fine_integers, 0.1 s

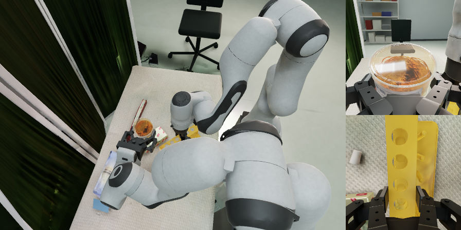R 383 -47 85, -2 1 -100, -75 66 2, 38. L 531 27 240, -2 -98 -19, -100 2 1, 78. Camera 319 378 1002, 12 -51 -85, -97 -24 0
38321,-4672,8543,12915,-28459,-250,3809,53113,2715,24049,13425,-13543,10918,7788

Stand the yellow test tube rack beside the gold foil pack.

38895,-4250,7863,12731,-28719,-111,19,53114,2715,24049,13422,-13564,10907,3788
